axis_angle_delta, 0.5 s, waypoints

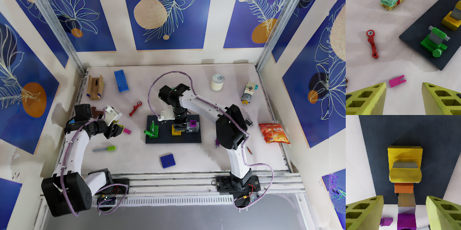R 280 -48 100, 0 -6 -100, 100 -1 1, 49. L 260 249 144, 48 -54 -70, -75 -66 0, 41. Camera -169 -15 949, 51 1 -86, -2 -100 -2

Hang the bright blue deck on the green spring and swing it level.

right position: -0.5 0.1 1.5; rotation: -0.59 0.57 0.57 0.7; gripper: 4.9
left position: 0.1 0.0 0.1; rotation: -0.26 0.26 -0.93 0.8; gripper: 4.2
